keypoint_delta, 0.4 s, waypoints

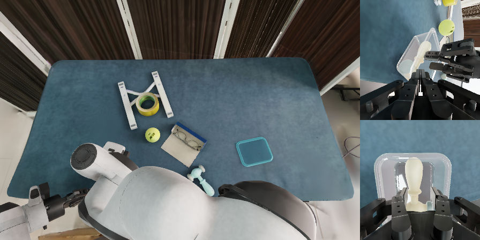R -247 810 101, -1 100 -3, 95 0 -31, 39. L -333 790 48, 73 52 44, 45 -85 27, 1. Camera 870, 0 92 39, 100 0 0

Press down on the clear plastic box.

R491525501499500508508499504 L500505500499505496503497498
